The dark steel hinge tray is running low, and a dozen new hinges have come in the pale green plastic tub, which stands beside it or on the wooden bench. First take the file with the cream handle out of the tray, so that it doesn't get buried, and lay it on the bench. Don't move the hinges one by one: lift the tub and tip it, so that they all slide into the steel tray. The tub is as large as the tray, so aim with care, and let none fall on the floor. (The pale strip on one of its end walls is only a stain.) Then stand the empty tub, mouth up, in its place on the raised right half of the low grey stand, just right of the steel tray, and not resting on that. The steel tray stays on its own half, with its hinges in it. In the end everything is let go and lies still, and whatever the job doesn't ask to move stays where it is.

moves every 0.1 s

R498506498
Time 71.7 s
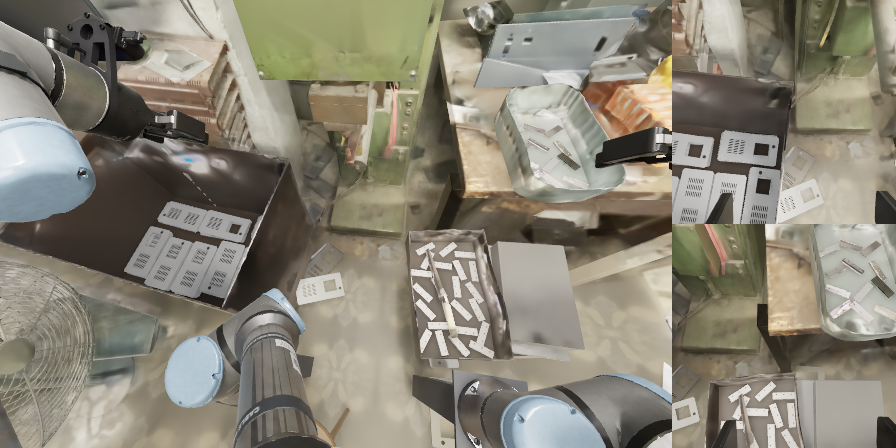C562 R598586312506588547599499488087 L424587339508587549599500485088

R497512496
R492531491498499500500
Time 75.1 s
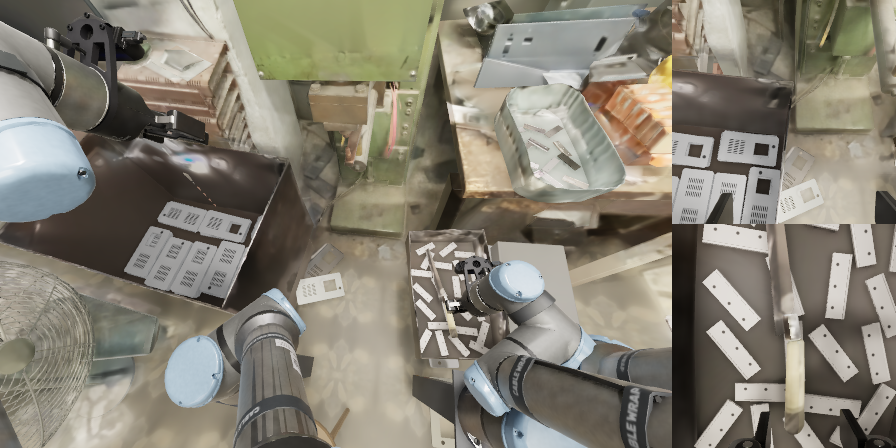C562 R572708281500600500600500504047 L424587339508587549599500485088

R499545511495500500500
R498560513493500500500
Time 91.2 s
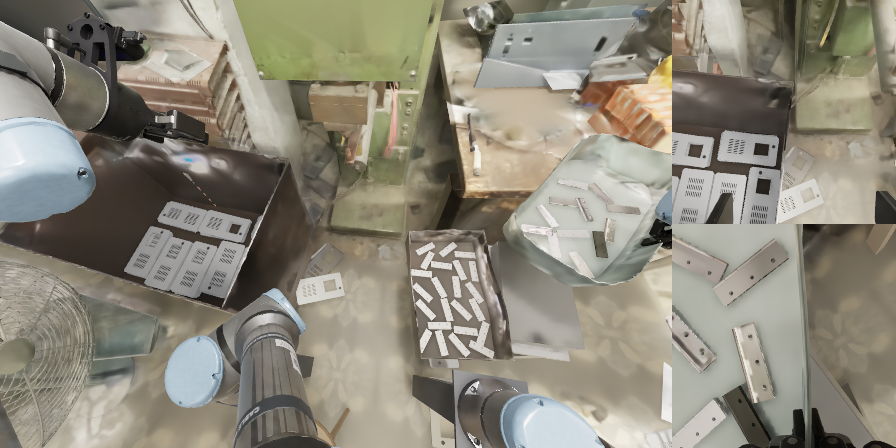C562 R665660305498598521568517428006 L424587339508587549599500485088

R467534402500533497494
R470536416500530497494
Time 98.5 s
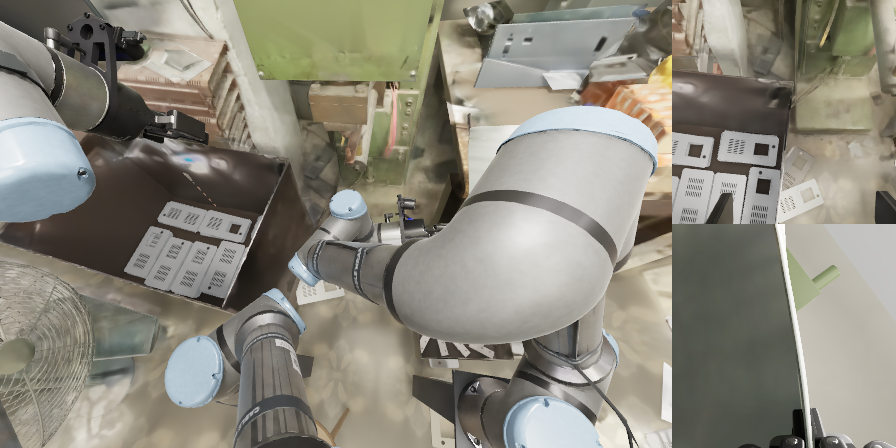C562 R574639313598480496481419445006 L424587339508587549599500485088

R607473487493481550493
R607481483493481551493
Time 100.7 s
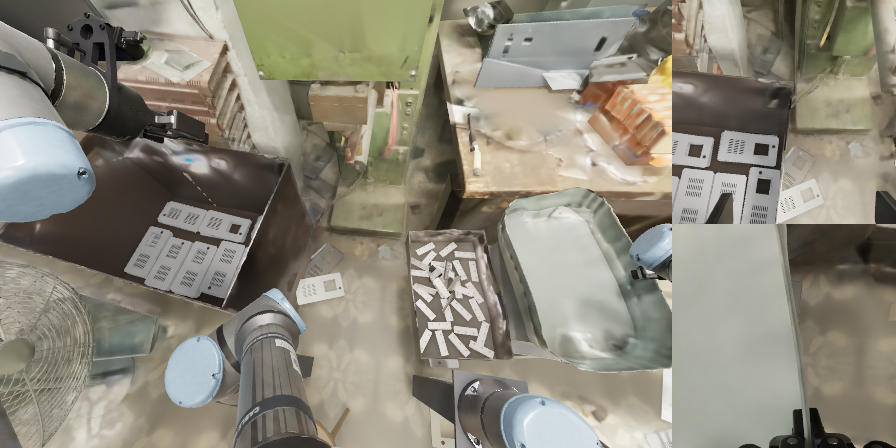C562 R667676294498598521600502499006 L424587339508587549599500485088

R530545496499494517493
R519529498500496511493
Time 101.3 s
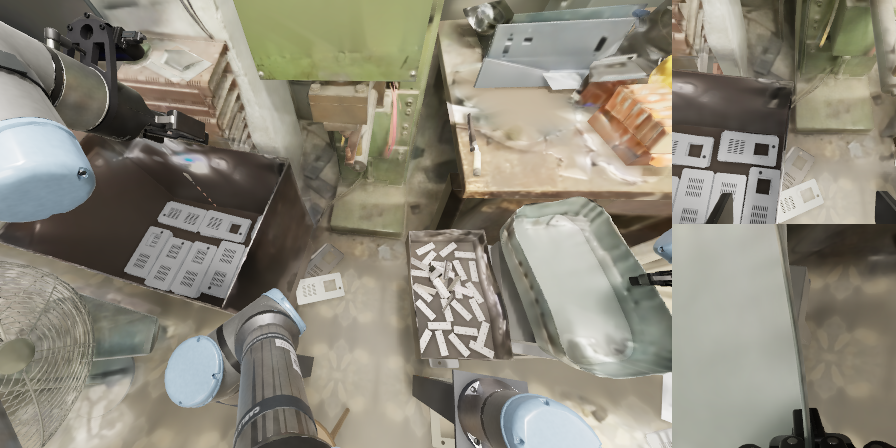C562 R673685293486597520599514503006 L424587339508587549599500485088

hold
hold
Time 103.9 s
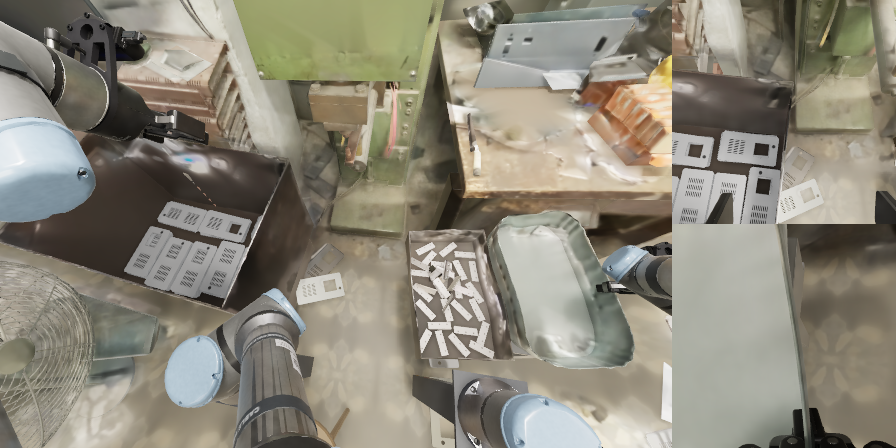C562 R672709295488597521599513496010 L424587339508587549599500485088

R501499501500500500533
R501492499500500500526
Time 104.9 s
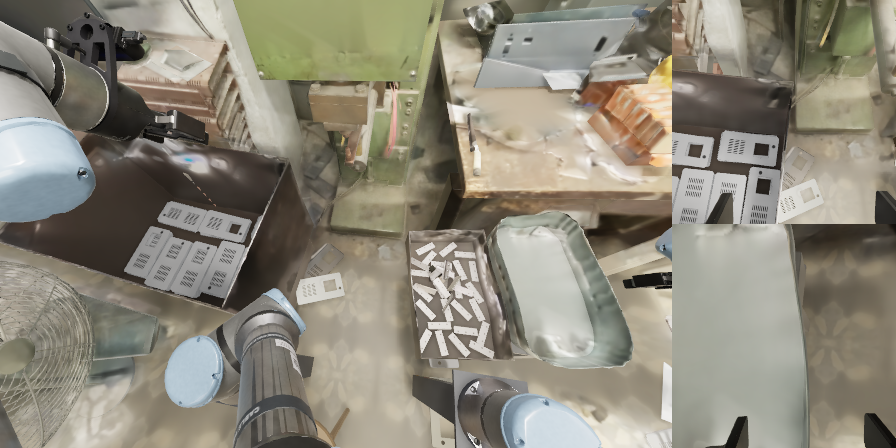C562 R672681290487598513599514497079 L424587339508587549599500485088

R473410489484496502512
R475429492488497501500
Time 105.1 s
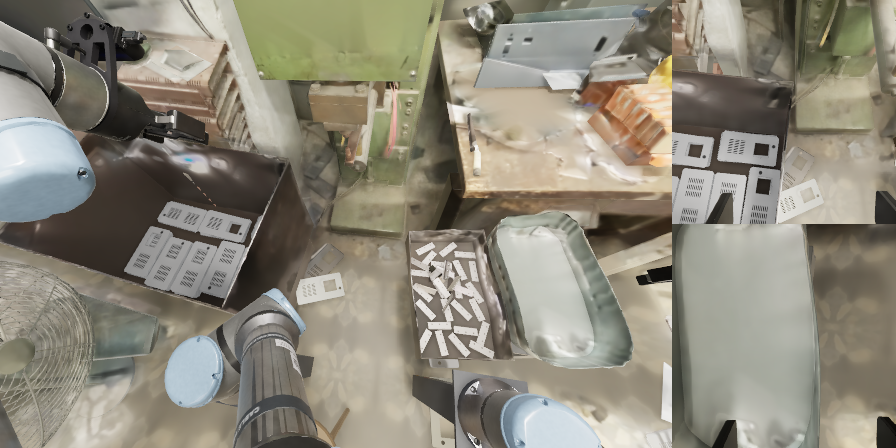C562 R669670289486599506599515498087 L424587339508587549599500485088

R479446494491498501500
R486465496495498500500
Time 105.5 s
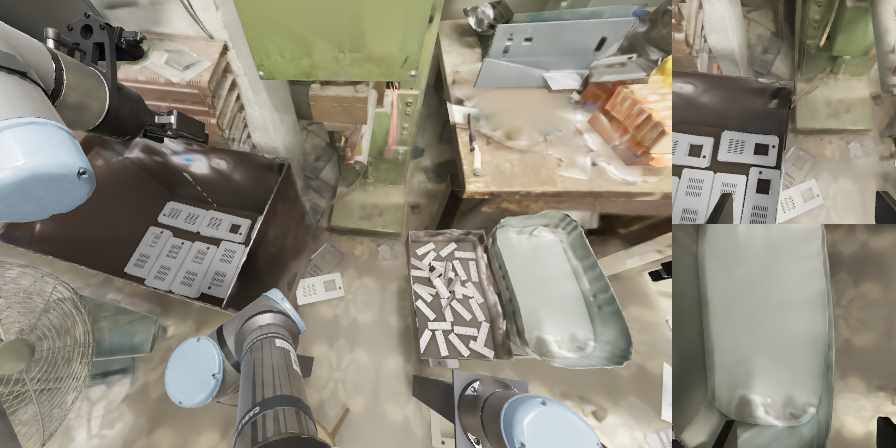C562 R665659288485599501599515499087 L424587339508587549599500485088

R498495499
R499498500
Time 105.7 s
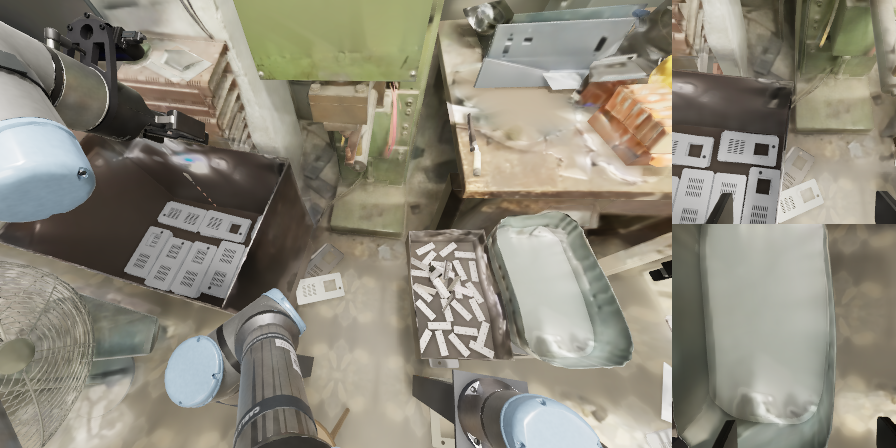C562 R665659288485599500599515499087 L424587339508587549599500485088

hold
hold
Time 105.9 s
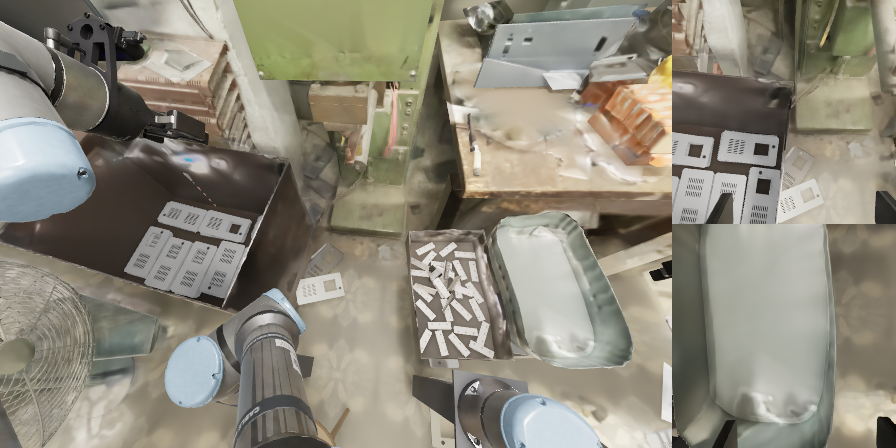C562 R665659288485599500599515499087 L424587339508587549599500485088

hold
hold
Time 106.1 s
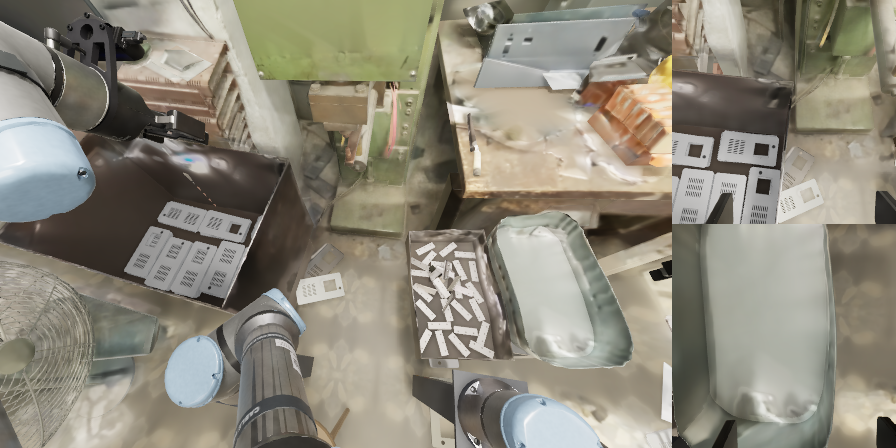C562 R665659288485599500599515499087 L424587339508587549599500485088

hold
hold
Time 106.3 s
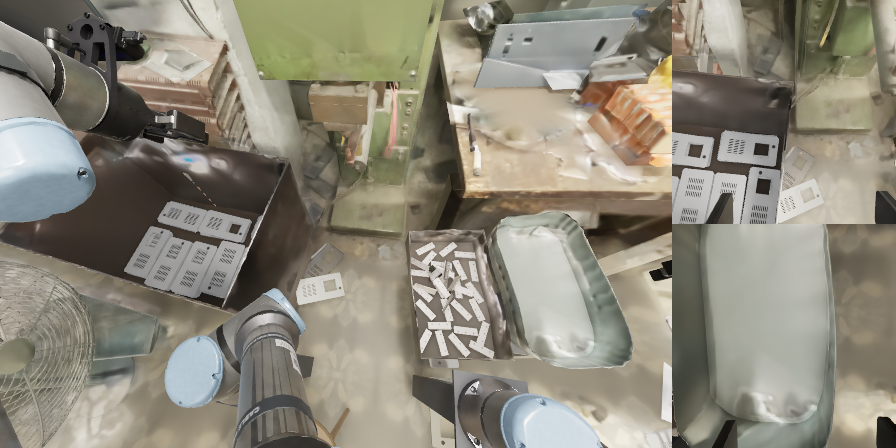C562 R665659288485599500599515499087 L424587339508587549599500485088

hold
hold
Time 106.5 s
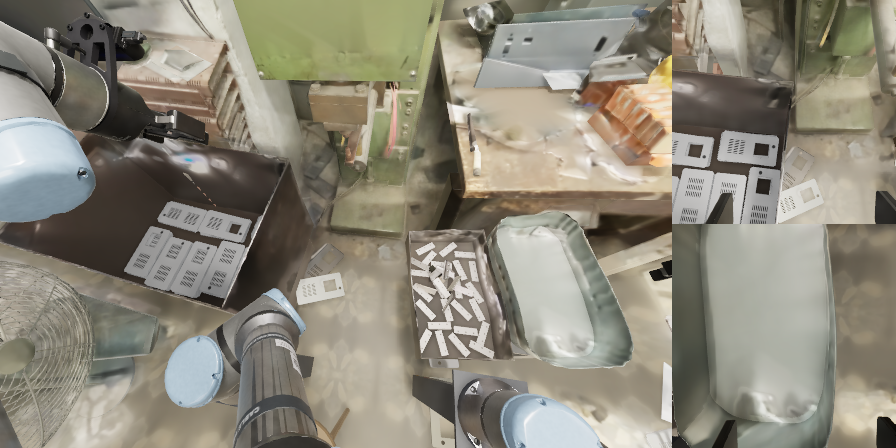C562 R665659288485599500599515499087 L424587339508587549599500485088

hold
hold
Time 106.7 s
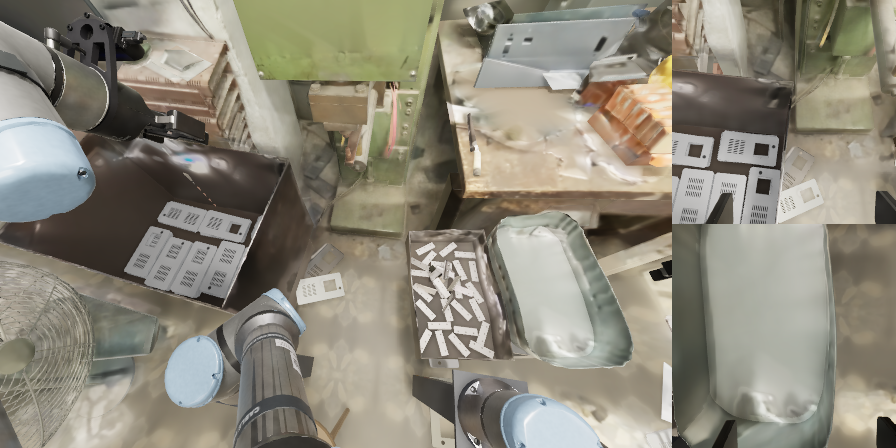C562 R665659288485599500599515499087 L424587339508587549599500485088

hold
hold
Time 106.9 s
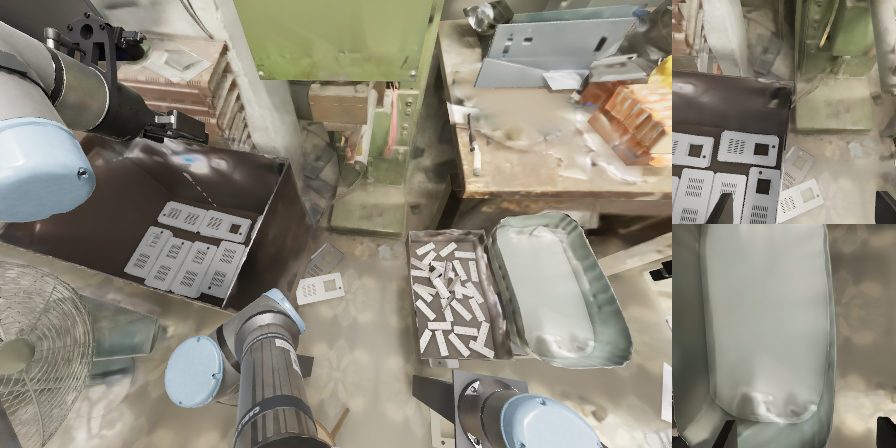C562 R665659288485599500599515499087 L424587339508587549599500485088

done
